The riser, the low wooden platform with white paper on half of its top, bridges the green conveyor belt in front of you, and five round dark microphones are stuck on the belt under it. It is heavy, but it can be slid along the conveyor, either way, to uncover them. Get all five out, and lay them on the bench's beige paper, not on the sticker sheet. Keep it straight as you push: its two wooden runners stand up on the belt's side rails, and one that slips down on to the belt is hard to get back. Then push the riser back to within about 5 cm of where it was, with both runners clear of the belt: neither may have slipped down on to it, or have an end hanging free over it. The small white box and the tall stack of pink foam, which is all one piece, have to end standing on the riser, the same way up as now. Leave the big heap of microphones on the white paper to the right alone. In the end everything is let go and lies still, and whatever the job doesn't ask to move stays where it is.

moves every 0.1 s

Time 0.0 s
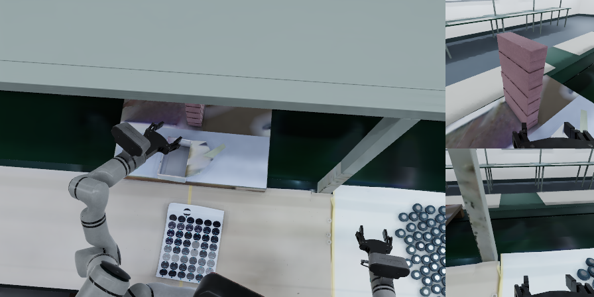C573 R612832290514558580599499484064e559794193 L463803358551559563576504435065e425791269

L512503501498498501493
L524506503497495501494
L543508504496493501485
L552510506494490502488e532500514
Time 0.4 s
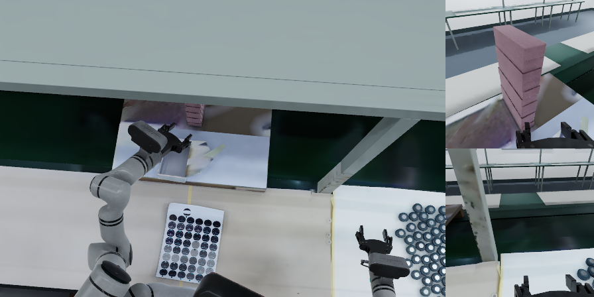C573 R612832290514558580599499484064e559794193 L474806359543564564582502443052e433792271

L560509506494490502481e534495520
L557509508495490503487
L558511507494491503481
L562511505494492503487e524479535
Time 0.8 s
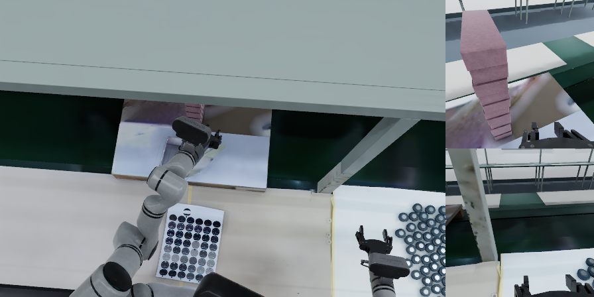C573 R612832290514558580599499484064e559794193 L497812362531572562590499457030e448788279

L561513505496494502483e509474540
L552513510499497503490
L551517509500500502487
L555520505501503500492e524481514
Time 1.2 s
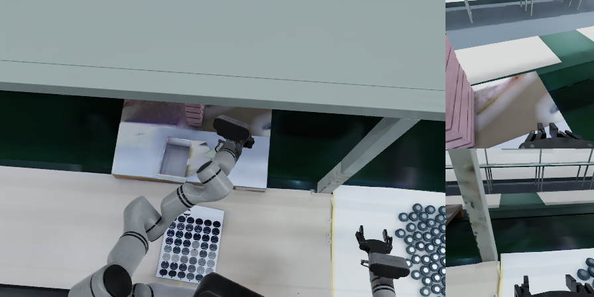C573 R612832290514558580599499484064e559794193 L519820364526575561592500461013e455780290

L553525504503505499493
L551526504504508498500
L551530501504509498500
L551531500504509498500
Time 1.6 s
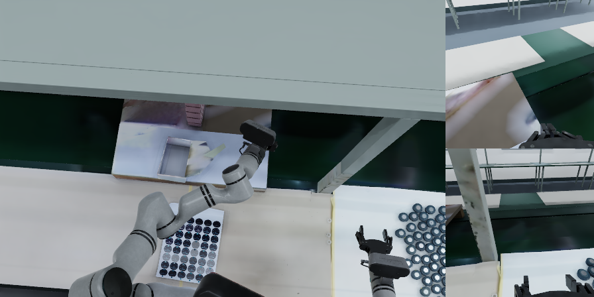C573 R612832290514558580599499484064e559794193 L538833366534571561588500452006e464775291

L536531502503507499494
L522530505502505498494
L509527506
L505521504e523483497
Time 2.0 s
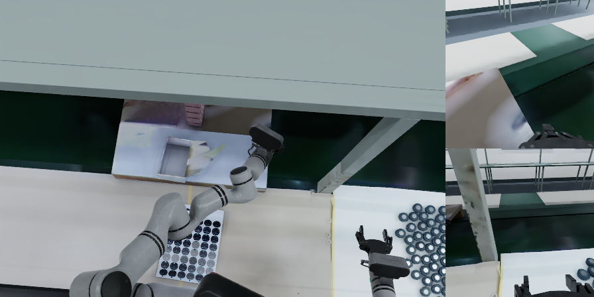C573 R612832290514558580599499484064e559794193 L545846368538570561585500447000e472771290

L505509501e516487499
L504500500
hold
hold
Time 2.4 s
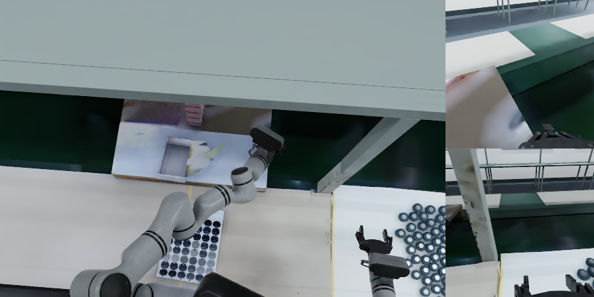C573 R612832290514558580599499484064e559794193 L546847368538569561585500447000e475769290

hold
L494499501499498501500
L487499501498496501500
L483500502498496501500
L482502503498497501500
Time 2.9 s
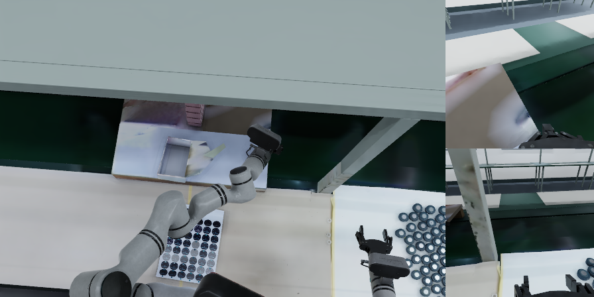C573 R612832290514558580599499484064e559794193 L543846368536571561587499450000e471770291

L483502503498497501500
L479503503498496502500e486497512
L475505504498495503500e485495514
L470506506497494504500
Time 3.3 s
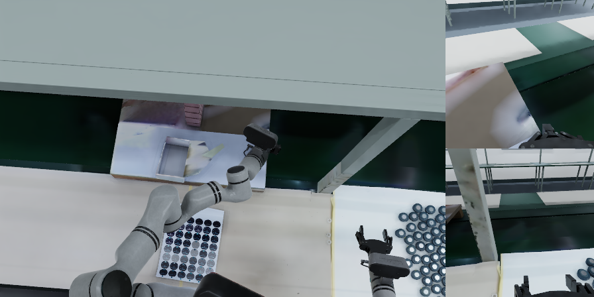C573 R612832290514558580599499484064e559794193 L540845367536572560588497452000e466770295

L468506506497494504500
L468506505497494504500
L469506505497494504500
L470506505498494504500e488494510
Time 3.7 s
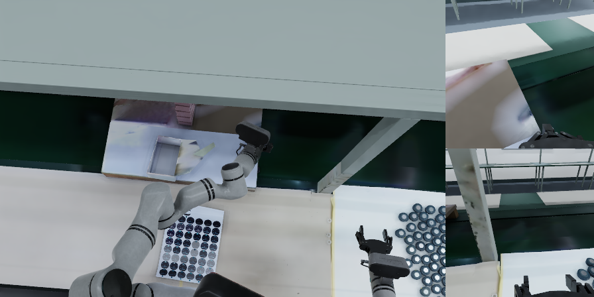C573 R612832290514558580599499484064e559794193 L533845368531574559590497456000e462770297

L470506504498494504500e487493511
L470505505497495504500
L471504506497494503500
L471504505498494503500
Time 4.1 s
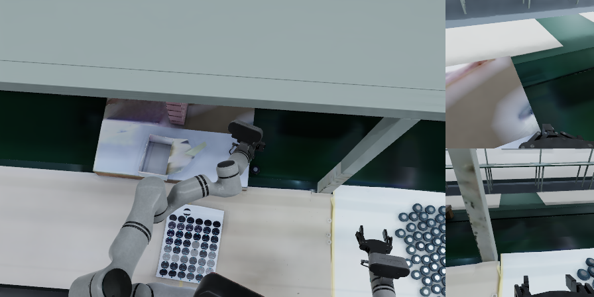C573 R612832290514558580599499484064e559794193 L527846369527577558592497461000e458768300

L471504504498495504500
L471505504497495504500
L471505504497494503500
L471504504498494503500
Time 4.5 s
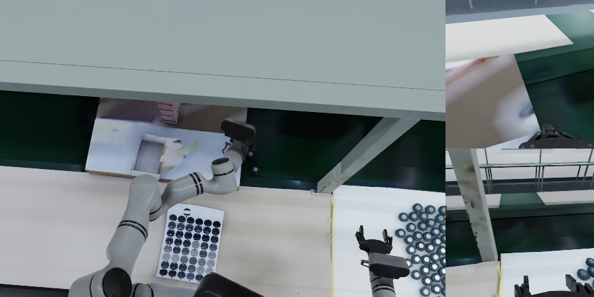C573 R612832290514558580599499484064e559794193 L520846369524579557594497465000e454768301

L471504504498494503500
L471504504497494504500
L471504504497494504500
L471503503498495504500
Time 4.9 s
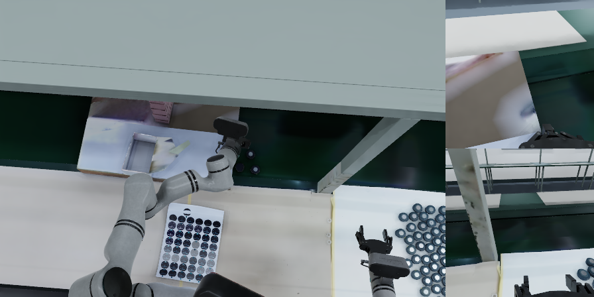C573 R612832290514558580599499484064e559794193 L514846370519581556595498470000e451768302

L472503503498496503500
L472504503497495503500
L471504504497495504500
L471503503498495504500
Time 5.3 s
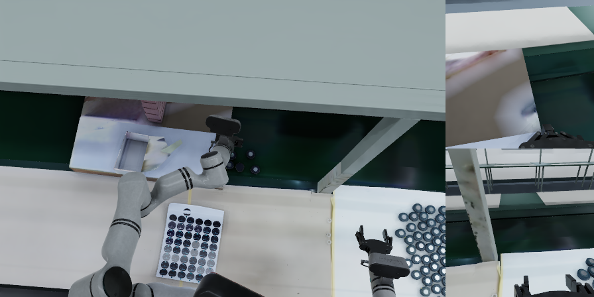C573 R612832290514558580599499484064e559794193 L507846370516583554597498474000e448767303

L476503503499496503500
L480503503499496502500
L495502501499497502514
L507501499499498502505
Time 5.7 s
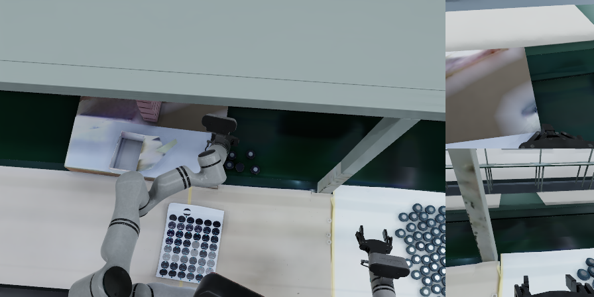C573 R612832290514558580599499484064e559794193 L505847370513584553597499478004e448767303

L514501481497500503512
L518501464495502502508
L522501453494504501522
L518502451494503501516
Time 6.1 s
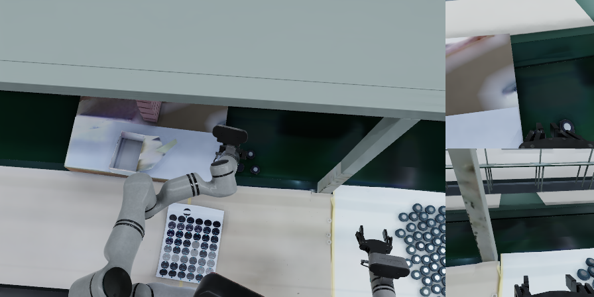C573 R612832290514558580599499484064e559794193 L511847357512587548597500475022e452768302

L516502454494503501523
L514502458495503502515
L510501468496502502514e509507493
L509500476497502501507
